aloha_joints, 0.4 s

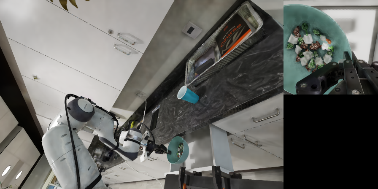R joints 6 35 32 -135 -55 147 79, 332 295 12, 1 -18 -98, -8 98 -18, 5. Camera 70 -543 529, 57 80 -20, 25 -40 -88
[0.102, 0.604, 0.565, -2.350, -0.962, 2.569, 1.384, 0.06]

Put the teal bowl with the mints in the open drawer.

[0.218, 0.854, 0.431, -2.180, -1.165, 2.614, 1.548, 0.00]
